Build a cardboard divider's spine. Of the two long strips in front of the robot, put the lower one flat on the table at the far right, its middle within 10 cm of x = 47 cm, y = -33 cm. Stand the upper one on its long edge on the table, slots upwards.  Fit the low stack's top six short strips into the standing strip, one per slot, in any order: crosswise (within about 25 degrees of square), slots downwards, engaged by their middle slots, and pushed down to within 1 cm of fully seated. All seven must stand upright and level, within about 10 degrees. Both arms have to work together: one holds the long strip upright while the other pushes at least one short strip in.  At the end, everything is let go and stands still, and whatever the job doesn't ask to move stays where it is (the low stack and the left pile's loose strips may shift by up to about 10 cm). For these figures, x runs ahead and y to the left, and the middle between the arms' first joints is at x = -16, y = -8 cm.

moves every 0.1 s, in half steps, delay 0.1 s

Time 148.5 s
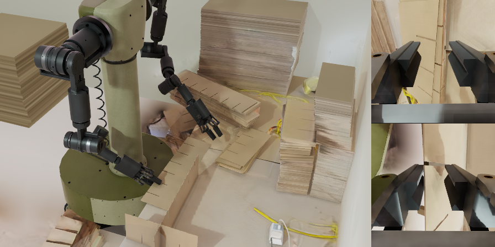C534 R467844632583555490552418478017e392751587 L539823692560572464438569536033e467753789

R506454492500502500490 L611510459500506500500e570492452
R510454492502502499492 L621508453497506499500e573486442
R515454488502500499494 L616508450498506501500
R503470480 L605512461
R491486474 L587518465498502501500
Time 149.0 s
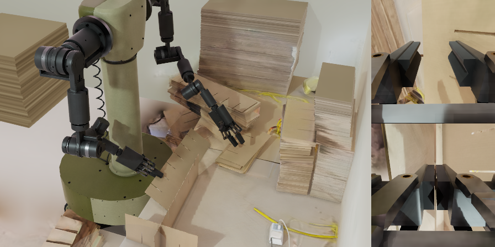C534 R470832629583554489551417477002e393749577 L567826682558572461440569540033e485750778

R475480447 L550520480
R466466423 L516518492499502498500
R463442407496498495499 L491520503
R464424405495494491499 L477522512503500501500
R465410402494490489499 L469518513
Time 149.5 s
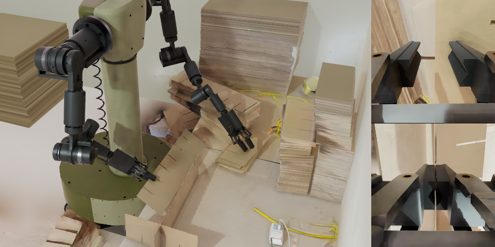C534 R463822612584553490550416479001e389742559 L575831679557571460441570540033e490747771

R465402402494490489499 L468512511
R470400403493490487499 L460510514
R472402404493490487499 L455506516
R513430411495494493499 L451506517
R553458417497496497499 L449506518
